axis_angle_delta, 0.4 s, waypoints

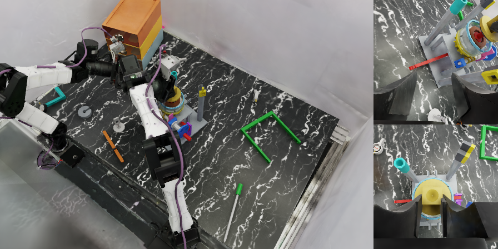R 353 31 224, 84 -18 -51, -21 -98 0, 30. L 333 204 160, 66 -68 -33, -49 -72 50, 61. Camera -167 -423 1105, 42 31 -85, 60 -80 1

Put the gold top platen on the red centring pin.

right position: -0.1 0.2 -0.6; rotation: 0.54 0.62 0.57 0.8; gripper: 0.0
left position: -0.1 0.0 -0.1; rotation: 0.24 -0.97 -0.10 0.3; gripper: 6.0
